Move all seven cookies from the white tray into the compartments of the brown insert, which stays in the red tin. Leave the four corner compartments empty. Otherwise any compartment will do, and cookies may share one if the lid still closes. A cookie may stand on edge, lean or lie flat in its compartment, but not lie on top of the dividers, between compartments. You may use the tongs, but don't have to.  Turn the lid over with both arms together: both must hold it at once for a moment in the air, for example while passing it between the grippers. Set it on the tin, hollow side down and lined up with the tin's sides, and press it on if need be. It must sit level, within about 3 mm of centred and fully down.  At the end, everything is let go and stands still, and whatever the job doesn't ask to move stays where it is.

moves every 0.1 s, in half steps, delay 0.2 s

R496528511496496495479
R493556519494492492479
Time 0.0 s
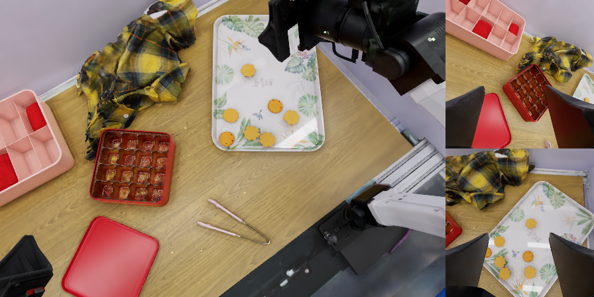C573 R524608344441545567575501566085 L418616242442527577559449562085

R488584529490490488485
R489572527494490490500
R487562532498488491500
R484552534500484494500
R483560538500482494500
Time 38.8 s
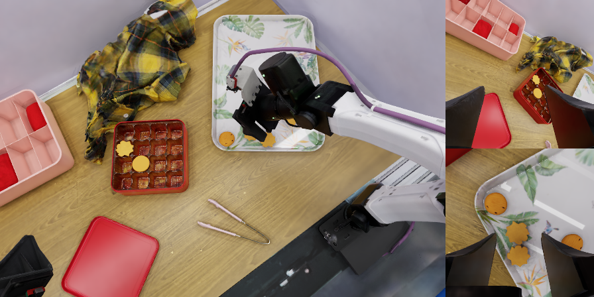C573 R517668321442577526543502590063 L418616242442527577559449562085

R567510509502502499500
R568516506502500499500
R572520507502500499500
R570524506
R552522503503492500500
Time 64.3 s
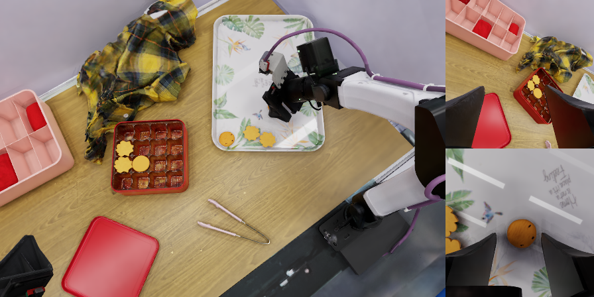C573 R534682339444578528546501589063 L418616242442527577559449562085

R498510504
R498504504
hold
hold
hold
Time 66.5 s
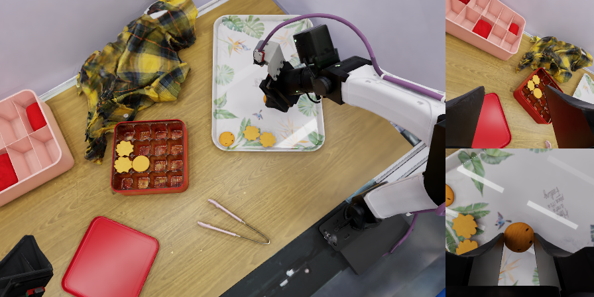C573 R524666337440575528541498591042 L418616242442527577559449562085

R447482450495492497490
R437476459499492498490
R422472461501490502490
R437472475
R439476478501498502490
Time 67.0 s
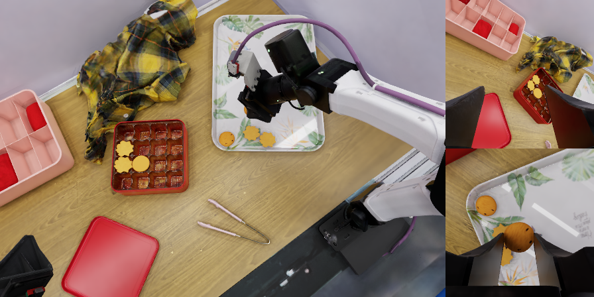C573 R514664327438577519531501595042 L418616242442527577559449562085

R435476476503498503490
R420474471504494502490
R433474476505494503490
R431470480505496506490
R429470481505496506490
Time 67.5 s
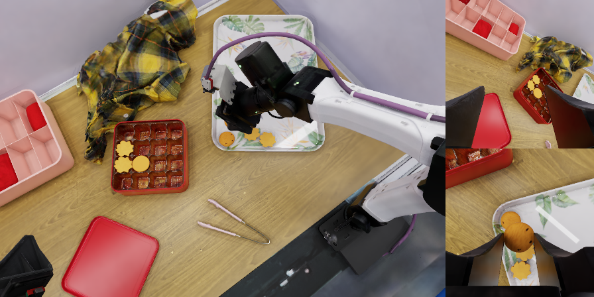C573 R501663318437577511521503598042 L418616242442527577559449562085

R414466476506494508490
R425468479506496508490
R425468477506496508490
R425468479506496508490
R410466474506494508490
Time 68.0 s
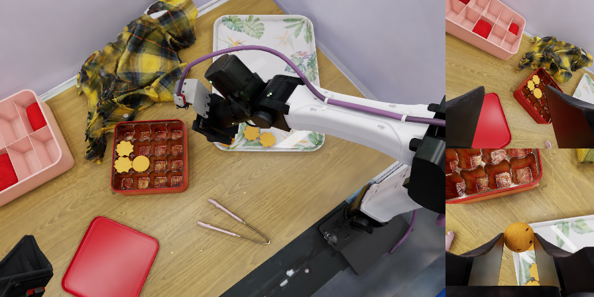C573 R489662310436576505512503599042 L418616242442527577559449562085

R425468477505494506490
R426470474504494507490
R426470474504496507490
R415470467504492507490
R430472470504494505490
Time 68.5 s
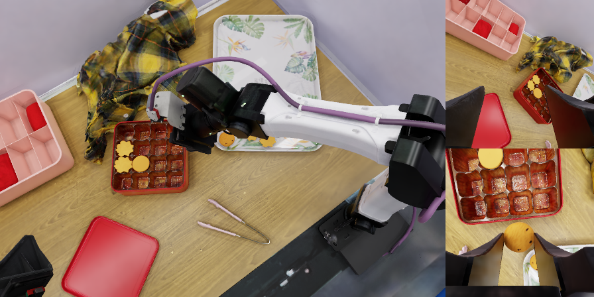C573 R476661304434575501503502600042 L418616242442527577559449562085

R432482466504494505490
R436490470503494503490
R436494473503494503490
R445510476
R463516484
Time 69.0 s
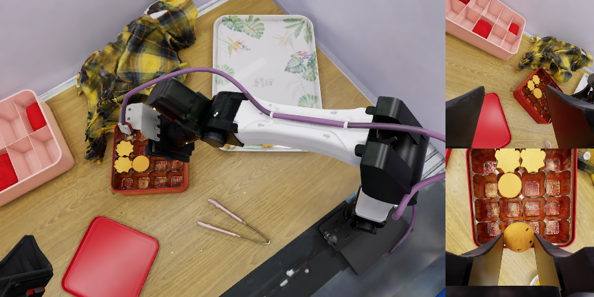C573 R464661298432573496495501600042 L418616242442527577559449562085

R471514493502504506490
R473512499504506507490
R476512499504506507490
R482516497503506503490
R485516494503506503490
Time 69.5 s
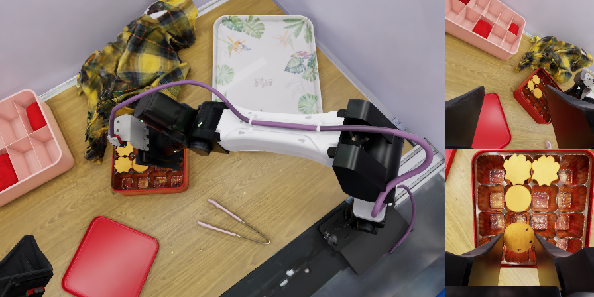C573 R458666295432573493491501600042 L418616242442527577559449562085

R486514496501506502490
R486512496503506503490
R485512497503506503490
R487508498501506502490
R490504498501506502490
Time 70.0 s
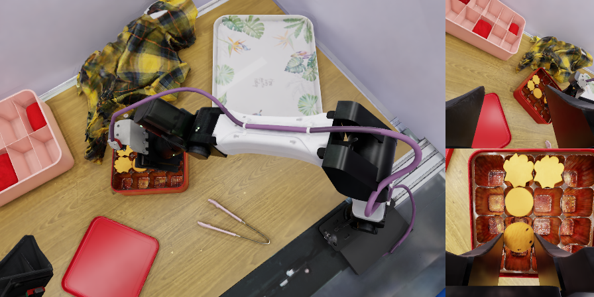C573 R457670294432573493491501600042 L418616242442527577559449562085

R492500496501506502490
R492494499503506503490
R493496498501506502490
R493496498501506502490
R496496498501506502490
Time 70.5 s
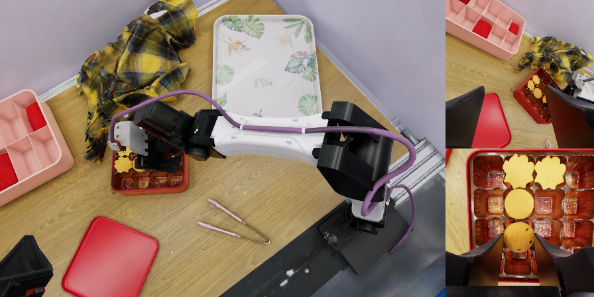C573 R456671294432573493491501600042 L418616242442527577559449562085

R497496500
hold
R500496503
R498496501
R498496501
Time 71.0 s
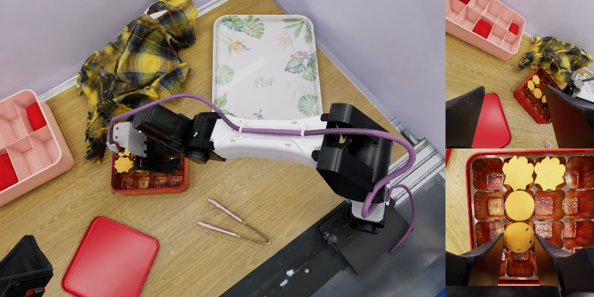C573 R455671294431573496494500600042 L418616242442527577559449562085

R500496500
hold
R500496500
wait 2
R500496500500500500514
R500496500500500500514
R500496500500500500512
hold
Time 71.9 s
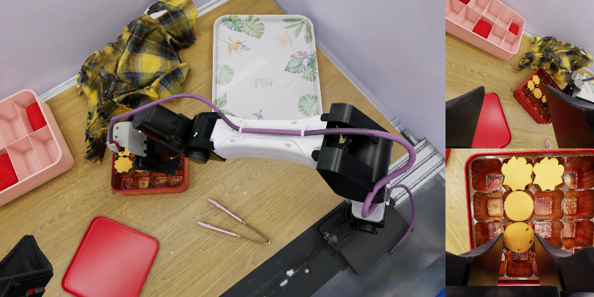C573 R455671294431572496494500600048 L418616242442527577559449562085

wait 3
R519460507
R539426515
R556428523500512497500
R564438530499524496500
R578474536498534491500
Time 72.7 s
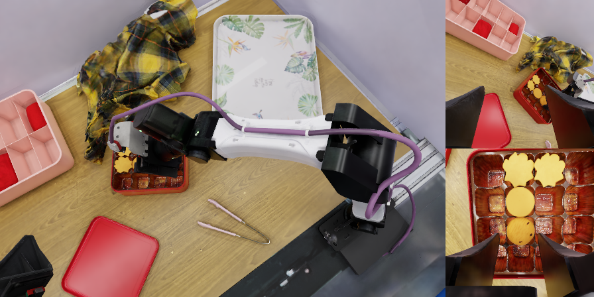C573 R458666294432573496495501600054 L418616242442527577559449562085

R595518538494538484500
R598538538493538480500
R596532542494540484500
R591518543497540487500
R586510540498538491500
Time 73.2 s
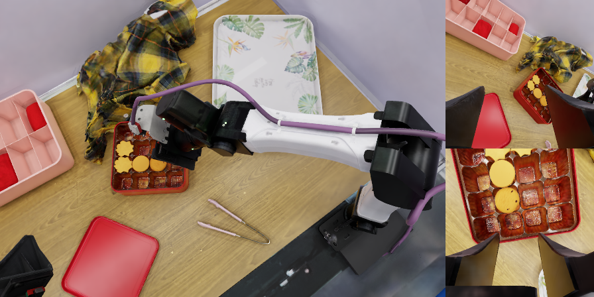C573 R471664299435576506512502599054 L418616242442527577559449562085

R586508543498540491500
R587514544499540490500
R586518543498538488500
R590520542497542487500
R593520542497546487500
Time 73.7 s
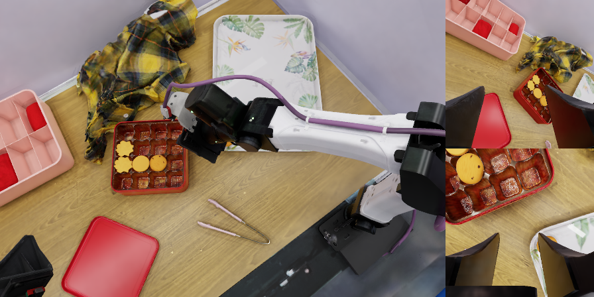C573 R488667306443580519535502594054 L418616242442527577559449562085

R574516529497538487500
R577522529498530488500
R576526528498522491500
R579530528498518491500
R570528530500514494500
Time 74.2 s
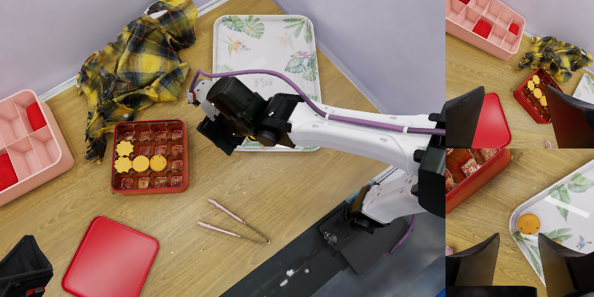C573 R501670312452583528552501585054 L418616242442527577559449562085

R548522525502506499500
R539520522
R531516518
R524512516504496502500
R517508511504494502500
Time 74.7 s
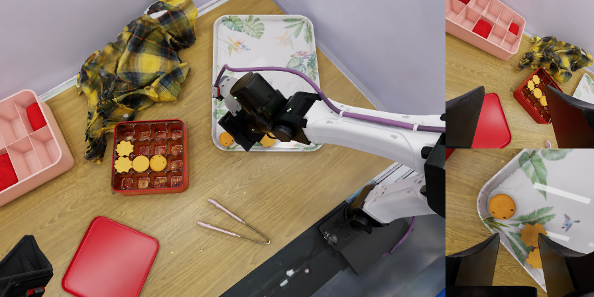C573 R512675316458585531559500581054 L418616242442527577559449562085

R515508511503494503500
R515508508503494503500
R515508508
R516508507
R509504508
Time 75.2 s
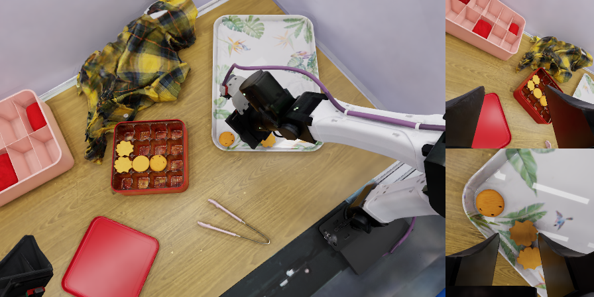C573 R515677318457585531559500581054 L418616242442527577559449562085

R507502505
hold
hold
hold
hold
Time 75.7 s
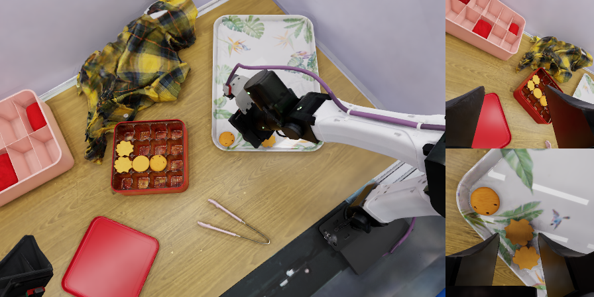C573 R516678318457584531559500581054 L418616242442527577559449562085

hold
hold
hold
hold
hold
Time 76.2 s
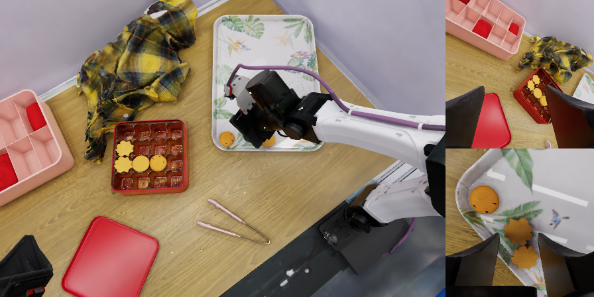C573 R517678319456584531557500582054 L418616242442527577559449562085

R500510500
R497518500
R497524500
R497526500
R497524500
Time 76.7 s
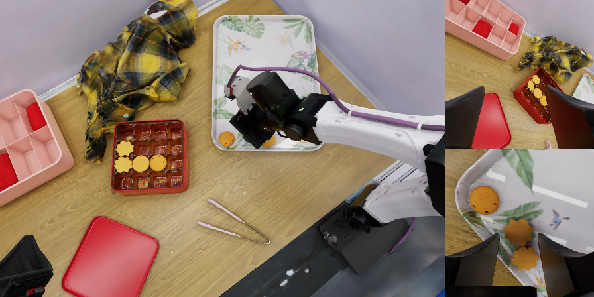C573 R517679319455584531557500582054 L418616242442527577559449562085

R499528498
R499532498
R500536497
R500532497496502495500
R500526497
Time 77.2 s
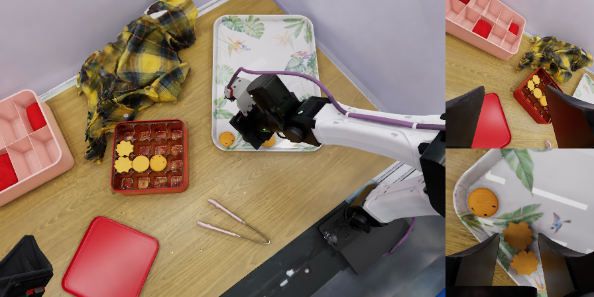C573 R516680319454583532557500582054 L418616242442527577559449562085

R499518498
R500516497
R502518496496502495500
R502518496496502495500
R502516496
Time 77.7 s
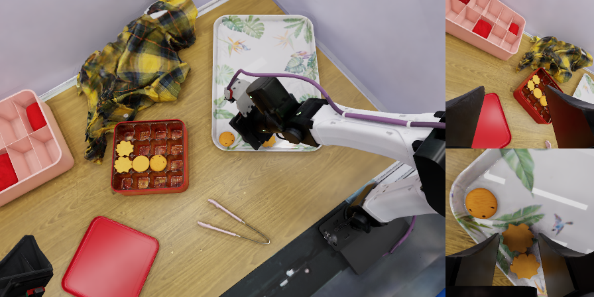C573 R516682319454583532557500582054 L418616242442527577559449562085

R502510499
hold
hold
R500500500500502500479
R500500500500500500479
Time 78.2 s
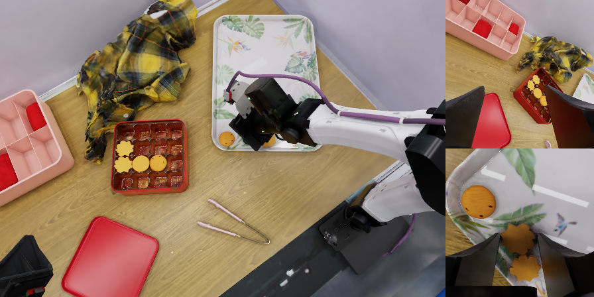C573 R517684319456584531557500582054 L418616242442527577559449562085

R500500500500500500485
R500500500500500500493
R500500500500500500493
R500500500500500500493
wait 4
R492452496
R486404493
R459368482
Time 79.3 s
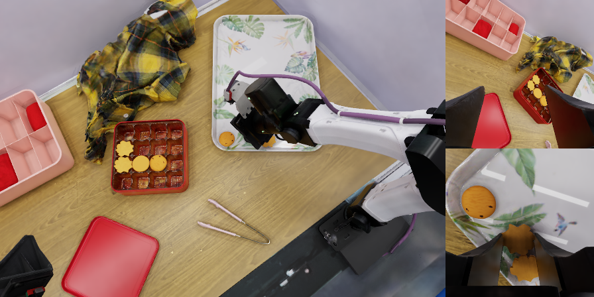C573 R517684318456584531557500582042 L418616242442527577559449562085

R434344475
R432380463503484503490
R449432454499468498490
R457472452496462495490
R446484451497458497490
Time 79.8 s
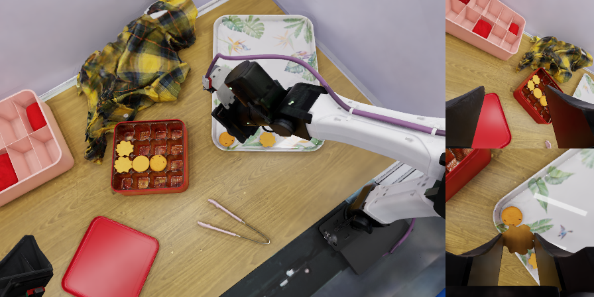C573 R503663315450581530552500586042 L418616242442527577559449562085

R432482453499456498490
R419478451500454503490
R417472455501454504490
R419472456502456506490
R416472453502454506490
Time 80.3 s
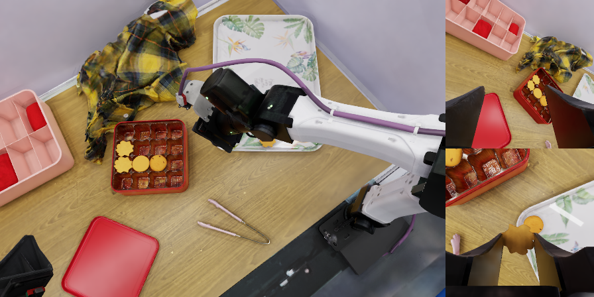C573 R492662308446582518532500595042 L418616242442527577559449562085

R416474450501452507490
R424474454500454506490
R429486456500454506490
R431494456501456504490
R451496463501464504490
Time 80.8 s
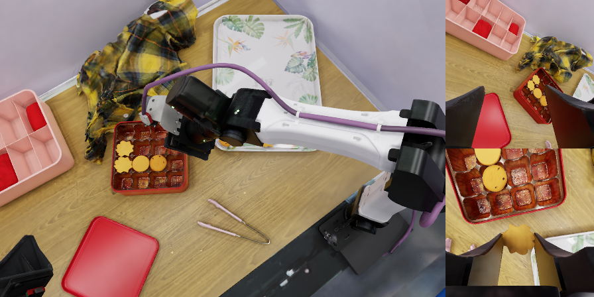C573 R476660301440580505509500600042 L418616242442527577559449562085

R464510470500474503490
R476516478500484503490
R477518485500488506490
R476522487500490506490
R478520487500490506490
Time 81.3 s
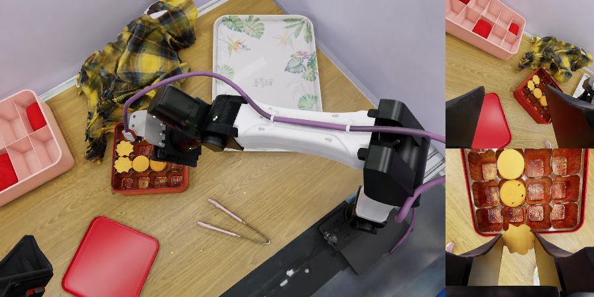C573 R470664296441581499498500600042 L418616242442527577559449562085

R483520486500492503490
R486518486500492503490
R488518486500492503490
R490518488500494503490
R491518489500494503490
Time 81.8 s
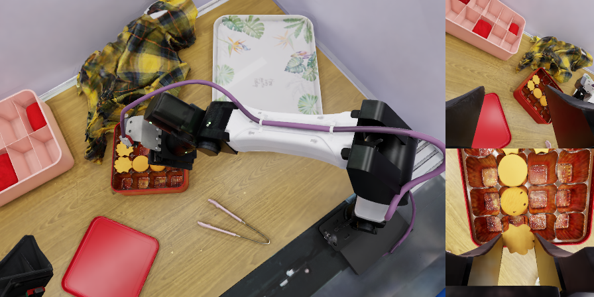C573 R467668296440580498497500600042 L418616242442527577559449562085

R491514489500494503490
R492508491500494503490
R495502491
R496500493
R498500491
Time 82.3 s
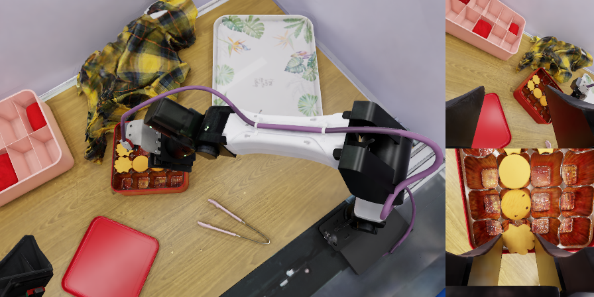C573 R466671295439580498496500600042 L418616242442527577559449562085

R498500491
R498500491
R498500491
R498500494
hold
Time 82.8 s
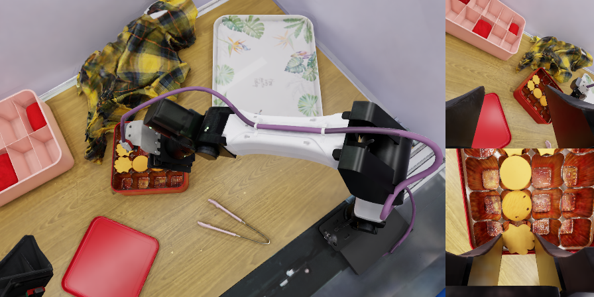C573 R466671295439579497495500600042 L418616242442527577559449562085

hold
hold
hold
hold
R501500502500500500514
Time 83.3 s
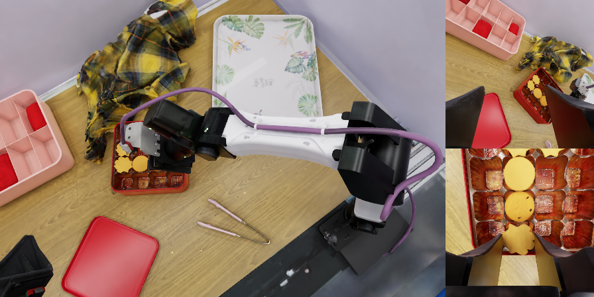C573 R466671294439579496494500600042 L418616242442527577559449562085

R501500502500500500510
R501500502500500500508
hold
hold
hold
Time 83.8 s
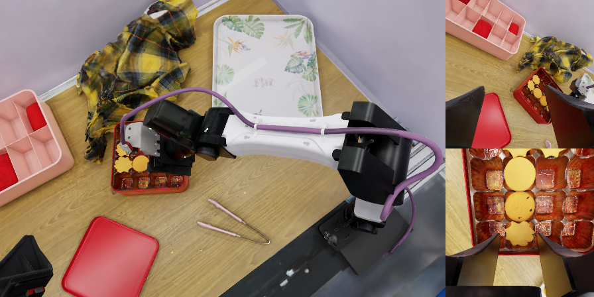C573 R466671294439579496493500600052 L418616242442527577559449562085

R519468510
R536436522
R542438522500486500500
R541440523500472503500
R534450518500458506500
R530464511500448506500
R535474510500444506500
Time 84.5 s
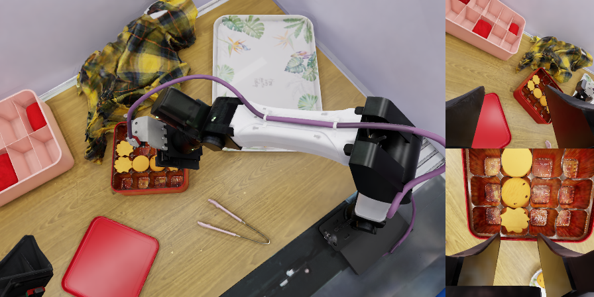C573 R472668297441580490485501599052 L418616242442527577559449562085

R540484513500442506500
R544494515498442504500
R548504514497442503500
R549508511496440501500
R550508507496440501500
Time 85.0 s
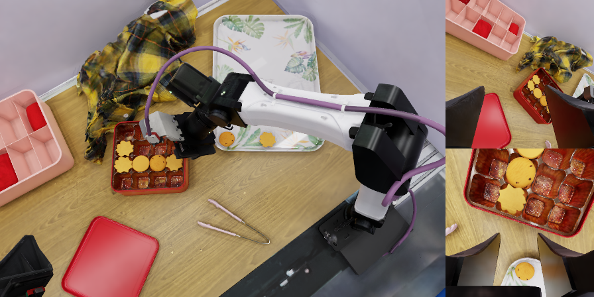C573 R478668302445579473455499589052 L418616242442527577559449562085

R545504504496440501500
R544502499494440500500
R556508505494448500500
R567514509492456499500
R564510504490470498500
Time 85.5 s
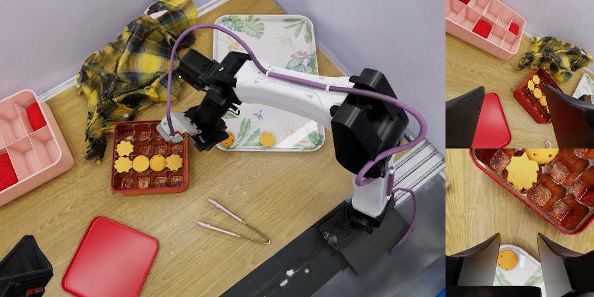C573 R484672307455579458428497570052 L418616242442527577559449562085

R558510503490482498500
R548510498490488498500
R546510495489494496500
R546512493488496495500
R543510492488500495500
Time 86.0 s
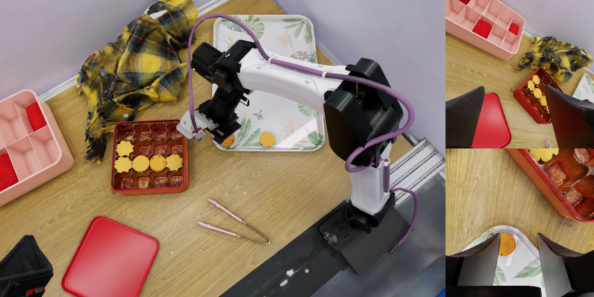C573 R491675311460579454421495561052 L418616242442527577559449562085

R538508489488500495500
R534506487488500495500
R529502491489500496500
R528500492489500496500
R528502492489500496500
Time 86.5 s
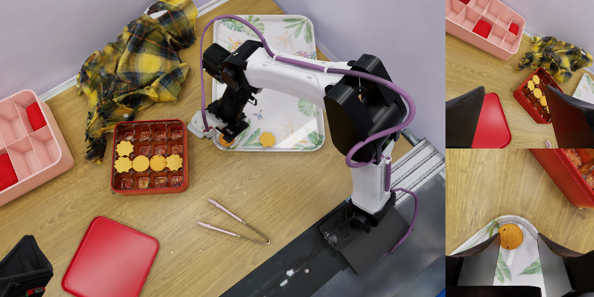C573 R496679313461579453420496560052 L418616242442527577559449562085

R525500489489500496500
R523500483488502495500
R519498482488502495500
R516496481489502493500
R516494484489502493500
